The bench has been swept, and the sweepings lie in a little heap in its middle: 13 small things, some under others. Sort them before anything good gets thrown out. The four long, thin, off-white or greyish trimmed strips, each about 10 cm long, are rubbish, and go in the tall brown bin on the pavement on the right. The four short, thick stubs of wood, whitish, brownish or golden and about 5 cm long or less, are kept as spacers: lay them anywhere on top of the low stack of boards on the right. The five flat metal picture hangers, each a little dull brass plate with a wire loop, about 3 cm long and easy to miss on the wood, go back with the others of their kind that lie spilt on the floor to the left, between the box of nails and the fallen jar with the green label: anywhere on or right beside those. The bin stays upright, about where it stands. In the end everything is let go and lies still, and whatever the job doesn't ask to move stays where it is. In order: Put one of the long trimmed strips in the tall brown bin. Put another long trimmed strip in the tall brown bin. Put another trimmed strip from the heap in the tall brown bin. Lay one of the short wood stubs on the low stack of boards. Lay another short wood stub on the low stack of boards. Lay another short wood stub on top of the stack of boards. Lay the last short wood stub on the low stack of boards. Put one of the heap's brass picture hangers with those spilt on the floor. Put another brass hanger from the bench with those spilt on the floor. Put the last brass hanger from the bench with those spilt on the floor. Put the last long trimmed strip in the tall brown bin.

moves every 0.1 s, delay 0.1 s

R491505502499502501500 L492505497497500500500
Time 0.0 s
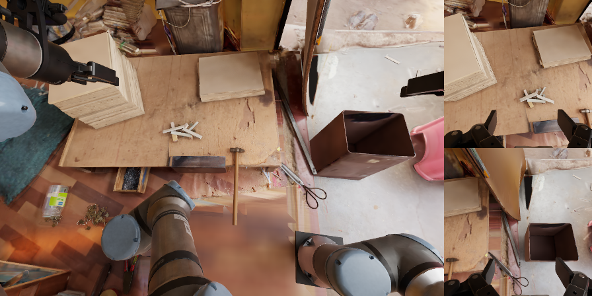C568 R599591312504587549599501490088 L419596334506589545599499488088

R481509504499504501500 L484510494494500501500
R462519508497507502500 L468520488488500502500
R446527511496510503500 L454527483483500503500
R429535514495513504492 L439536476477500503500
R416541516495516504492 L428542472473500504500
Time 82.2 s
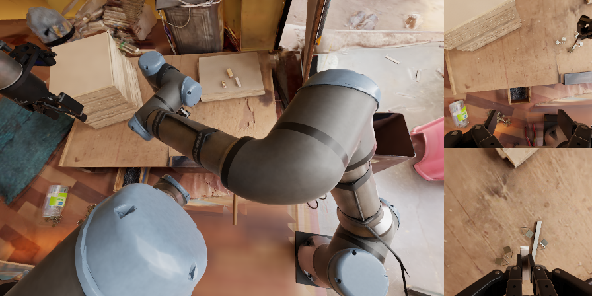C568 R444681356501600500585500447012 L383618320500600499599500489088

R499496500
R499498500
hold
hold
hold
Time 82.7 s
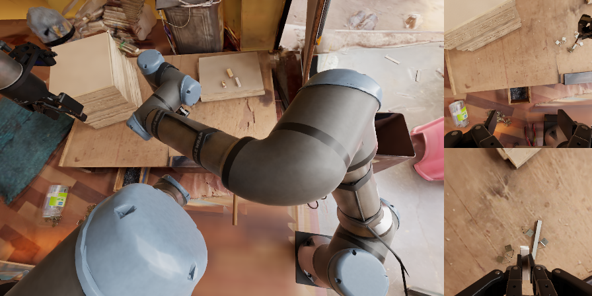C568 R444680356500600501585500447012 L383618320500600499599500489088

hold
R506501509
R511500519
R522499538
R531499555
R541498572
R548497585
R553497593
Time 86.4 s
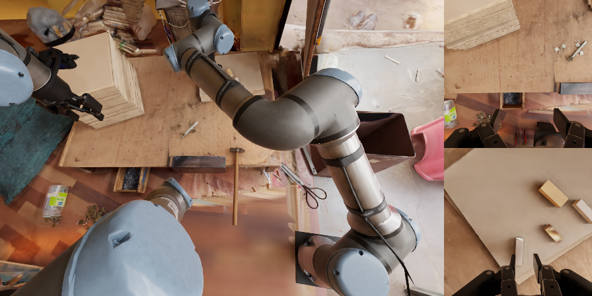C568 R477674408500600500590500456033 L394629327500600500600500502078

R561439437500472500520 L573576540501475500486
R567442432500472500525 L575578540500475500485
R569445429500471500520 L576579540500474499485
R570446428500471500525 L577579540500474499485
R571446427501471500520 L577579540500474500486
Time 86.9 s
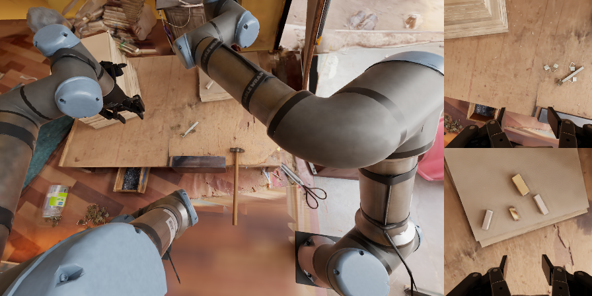C568 R496657389500600500599500484058 L415652339500600500596500528057

R567449431501472500524 L577579540500474500485
R563452435501474500518 L577580540500474500486
R554460445500478500519 L574576538500476500483
R545467454500482500514 L570572535500477500483
R534476466500487500509 L559562529500481500489
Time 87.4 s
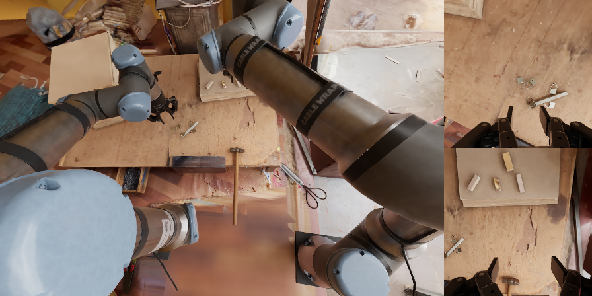C568 R514642370500600500599500511082 L438675352500600500586500552042

R524482475500490500505 L550551525500484500490
R516489484500494500500 L537538519500488500500
R509493490500496500500 L527527514500491500500
R505496494 L517517509500494500500
R503498497 L510510506500497500500
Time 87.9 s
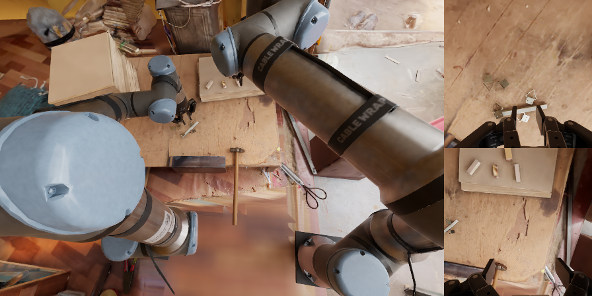C568 R520638364500600500598500519088 L450688358500600500577500563032

R502498498 L505505504
R501499499 L503502502
L501501501
hold
hold
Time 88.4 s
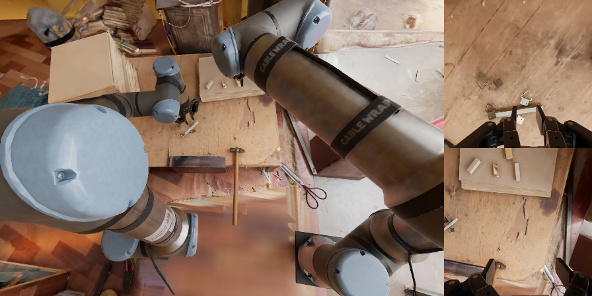C568 R520638364500600500598500520088 L451690359500600500577500564032

hold
L497506505
L494512509
L494518509
L495522507
L496521505
L498519502
L498514500
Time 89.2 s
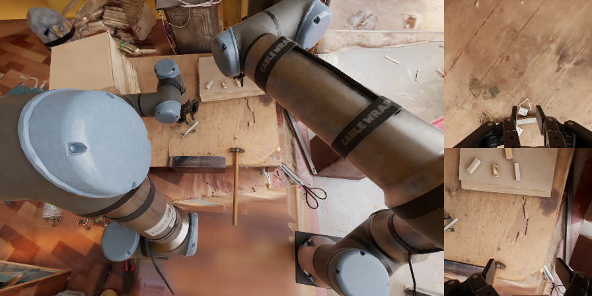C568 R520638364500600500598500520088 L450695361500600500577500564032

L499510499
L499506499
L499504499
L499503498
L499503498
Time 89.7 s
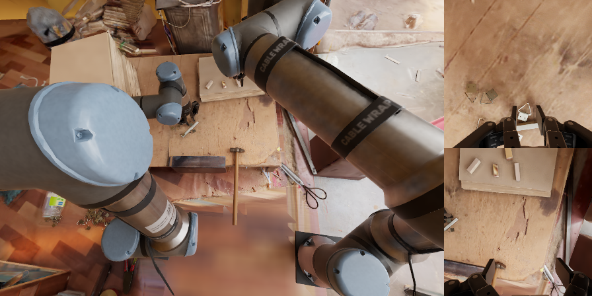C568 R520638364500600500598500519088 L450697361500600500577500564032

L499502498
L499502499
L499501500500499500469
L499501500500499500469
L499500501500499500469
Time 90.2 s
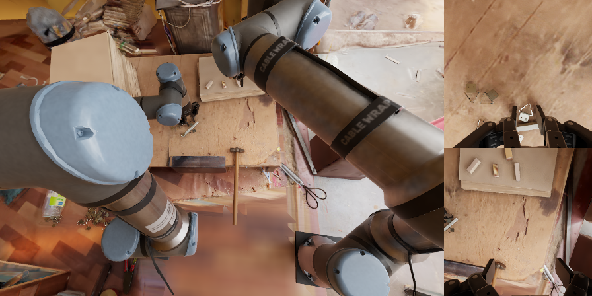C568 R520638364500600500598500519088 L450698361500600500576500564031

L499500501
L499495501500500500481
L499491501500500500481
L500481500500500500481
L500472501
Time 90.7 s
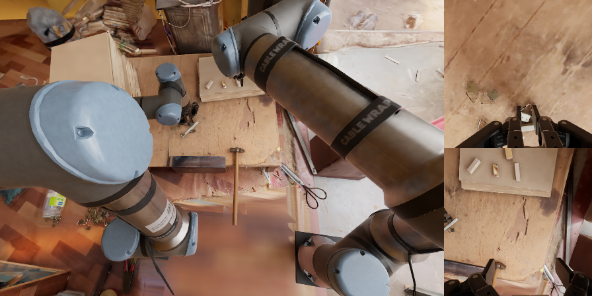C568 R520638364500600500598500519088 L449697361500600499576500565020

L500467501
L500465501
L500470501
L500475501
L500483501
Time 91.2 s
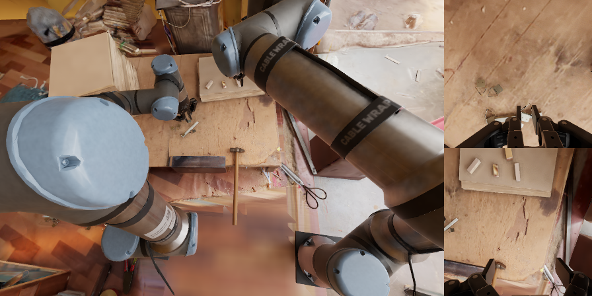C568 R520638364500600500598500519088 L449688361500600499576500565020

L500489501
L500493501
L500495501
L500497501
L500498501
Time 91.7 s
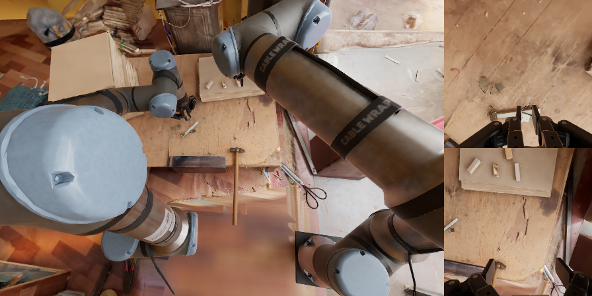C568 R520638364500600500598500519088 L449686361500600500576500565020

hold
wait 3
L492501493
L484501486
L467501470
L452501457
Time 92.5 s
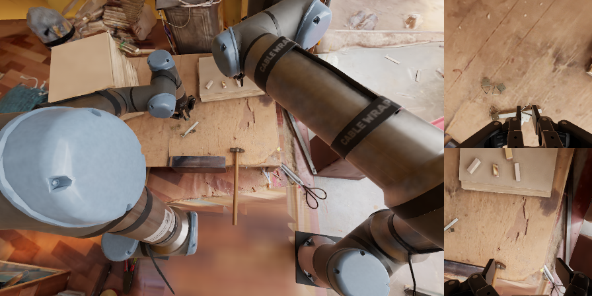C568 R520638364500600500598500519088 L447685359500600500576500565020

L437501444
L427501434
L420501428
L417501424
L415501422
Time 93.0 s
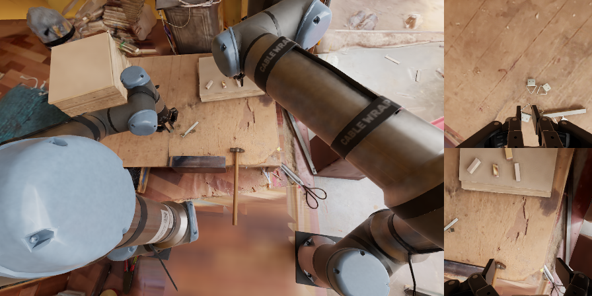C568 R520638364500600500598500519088 L429685344500600500576500565020

L415501422
L415502421
L415502421
L415502421
L415502420
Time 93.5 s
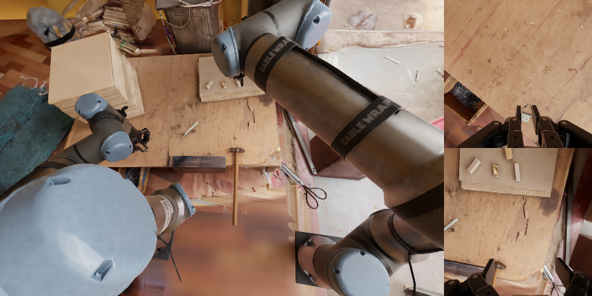C568 R520638364500600500598500519088 L400685319500600500576500565020

L415501420
L416501420
L416501421
L416501421
L415501421
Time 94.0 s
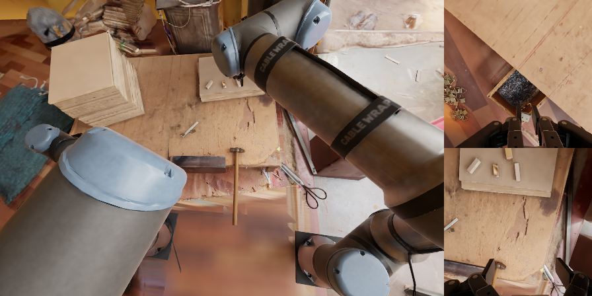C568 R520638364500600500598500519088 L373685295499600500576500565020

L415501421
L414506422
L414512422
L419530426
L424546431
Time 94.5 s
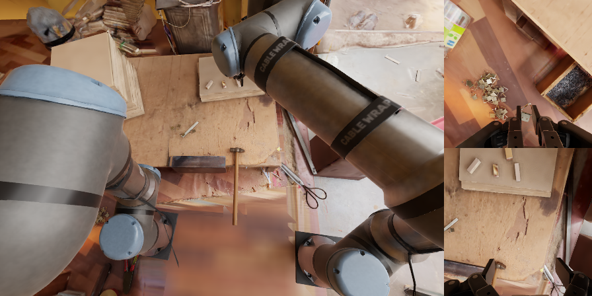C568 R520638364500600500598500519088 L350686275500600500576500565020

L439567444
L452582455
L468584470
L481582481
L492569490
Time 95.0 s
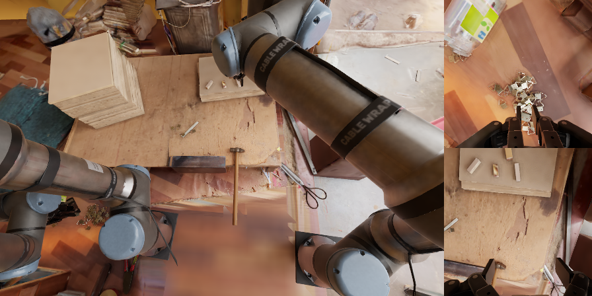C568 R520638364500600500598500519088 L331707258500600500576500565020

L498556496
L500542498
L501532500
L502521500501500500514
L502513501501500500513
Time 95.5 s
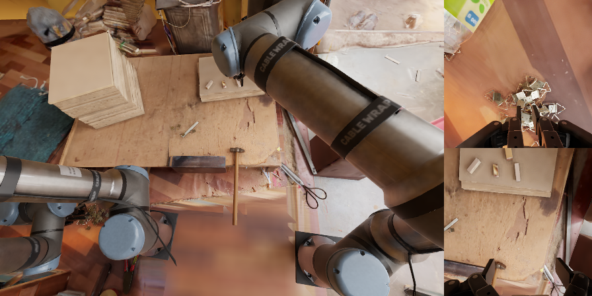C568 R520638364500600500598500519088 L330722256500600500576500565020

L502507501500500500513
L502504501500500499513
L502502501500500499506
L502502501
hold
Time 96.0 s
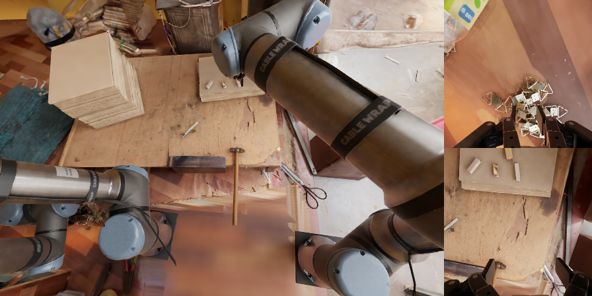C568 R520638364500600500598500519088 L330723257500600500576500565033

hold
hold
hold
hold
hold
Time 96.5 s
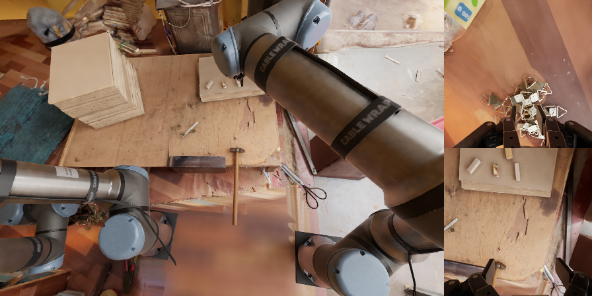C568 R520638364500600500598500519087 L331724257500600500576499565033

hold
L499489500
L499478500
L499456500500504501500
L500437500500508501500
L507419506500513501500
L514407511500517500500
L530410526500519500500
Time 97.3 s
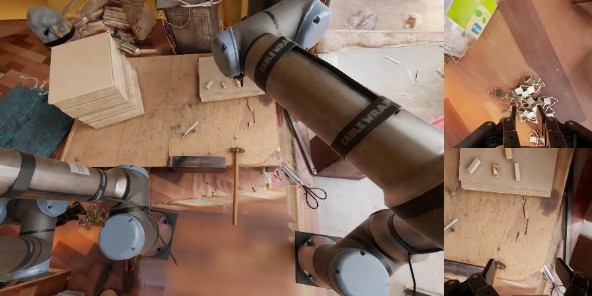C568 R520638364500600500598500519087 L331707257500600500580500559033

L544416540500521500500
L560437554500522500500
L570456564500522500500
L578476570500522500500
L583489574500522500500
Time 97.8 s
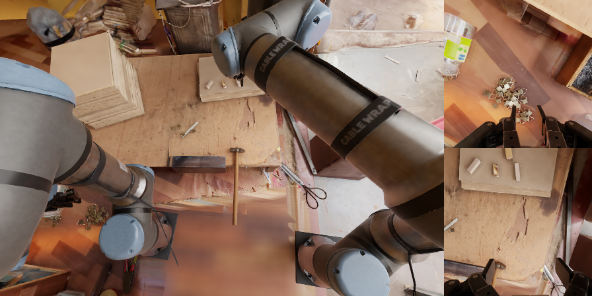C568 R520638364500600500598500519087 L346686272500600500592500540033

L585497575500522500500
L586502576500522500500
L586504576500522500500
L587504576500522500500
L587505576500522500500
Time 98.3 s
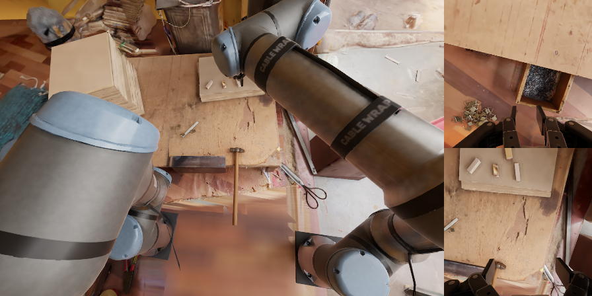C568 R520638364500600500598500519087 L370686295500600500598500518033

L587504576500522500500
L586504576500522500500
L585504577500522501500
L586504577500522501500
L586504577500522501500
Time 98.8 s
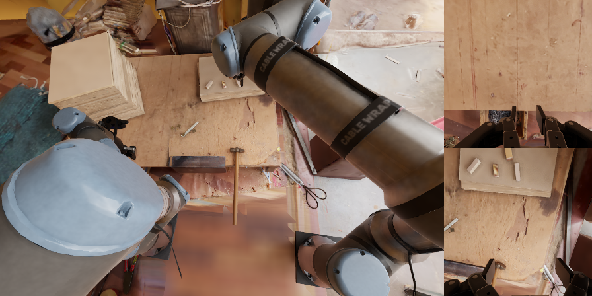C568 R520638364500600500598500519087 L396687319500600500600500495033

L586504577500522500500
L586505577500522500500
L582505574500521500500
L578505570500520500500
L567504559500517500500
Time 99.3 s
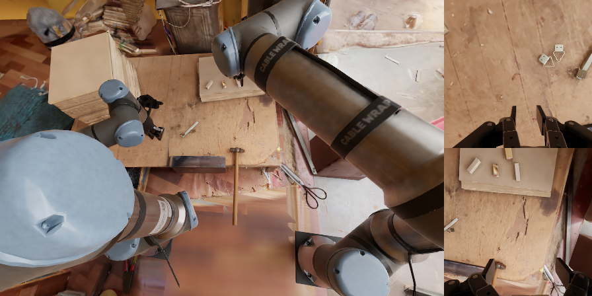C568 R520638364500600500598500519087 L418688340500600500597500475033

L556503549500514500500
L541502536500511500500
L530502526500508500500
L519501516500505500500
L511501510
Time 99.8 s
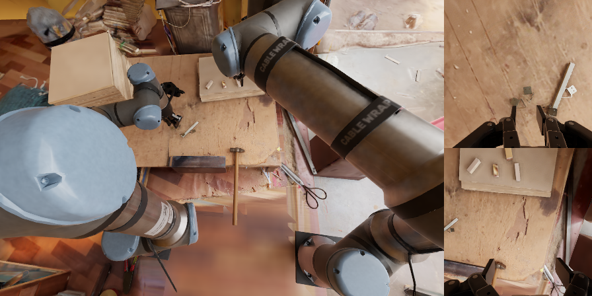C568 R520638364500600500598500519087 L434689354500600500592500461033

L506501505
L503500502
hold
hold
hold
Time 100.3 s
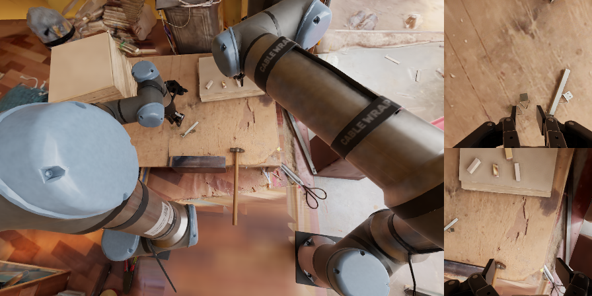C568 R520638364500600500598500519087 L435689355500600500592500460033

hold
L502507505
L503513509
L503519509
L502523508
L501522505
L501519503
L500514501
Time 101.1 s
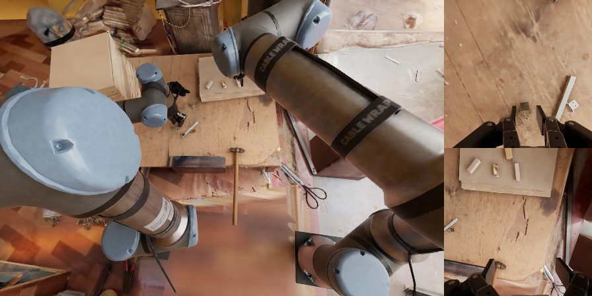C568 R520638364500600500598500519087 L436695358500600500592500460033

L500510499
L500507499
L500505499
L500503499
L500503499
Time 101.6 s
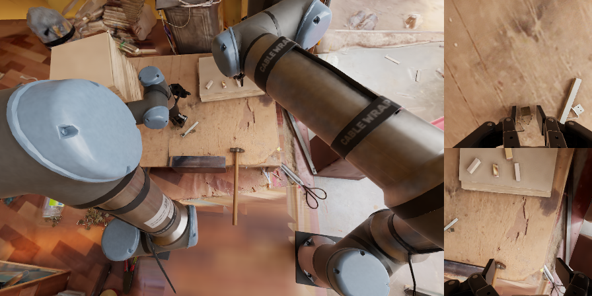C568 R520638364500600500598500519087 L436697358500600500592500460033

L500502499
L500502499
L500502499500500500468
L500501500500500500468
L501501500500500500468
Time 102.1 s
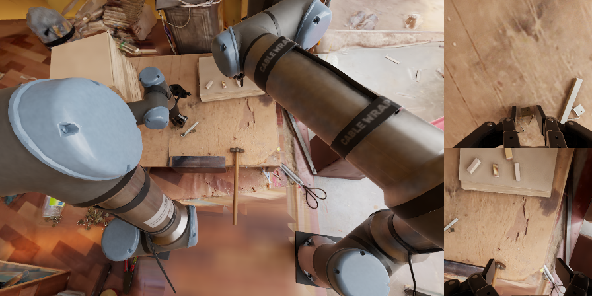C568 R520638364500600500598500519087 L436698358500600500592500460033

hold
L501496501500500500480
L501491501500500500480
L500481500500500500480
L500472501
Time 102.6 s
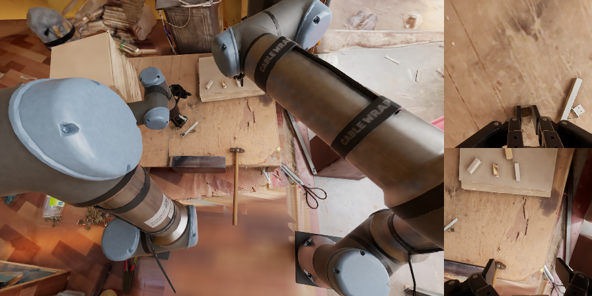C568 R520638364500600500598500519087 L437697358500600500592500460020

L500467502
L500465502
L500470501
L500475501
L500482501
